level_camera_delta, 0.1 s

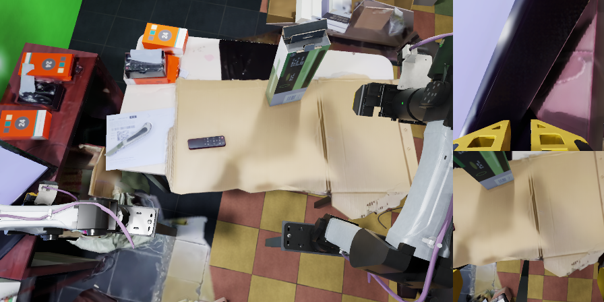R 343 588 285, 3 90 44, 99 2 -11, 93. L -651 1080 166, -58 51 64, 68 73 3, 10. Camera 1088, 1 96 29, 100 -1 0

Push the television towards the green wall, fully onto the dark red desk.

R500500500 L480475502498501513499
